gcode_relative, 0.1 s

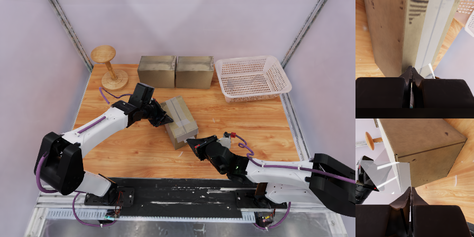R 208 -23 125, 80 45 -40, -34 -21 -91, 2. L 298 66 148, 42 -50 -76, 42 -64 65, 0. Camera -117 14 859, 51 2 -86, 2 -100 -2

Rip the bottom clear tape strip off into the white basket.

T1 G91 G1 X3.5 Y2.3 Z11.3 A0.4 B-0.5 C0.1 S0.0
